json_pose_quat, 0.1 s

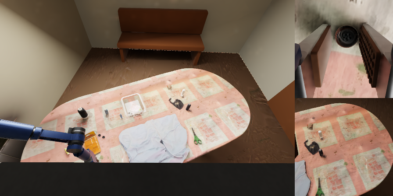R 327 -506 701, 78 1 -63, 2 -100 1, 75. L 190 329 15, 0 0 -100, 83 55 0, 24. Base. Camera 23 1 929, 61 1 -79, 0 -100 -1
{"right": {"position": [0.327, -0.506, 0.701], "rotation": [0.001, -0.902, -0.010, -0.432], "gripper": 0.075}, "left": {"position": [0.190, 0.329, 0.015], "rotation": [0.001, 0.473, 0.881, -0.001], "gripper": 0.024}, "base": [0.000, 0.000, 0.000]}

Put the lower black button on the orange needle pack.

{"left": {"position": [0.189, 0.328, 0.015], "gripper": 0.016}, "base": [0.000, 0.000, 0.001]}
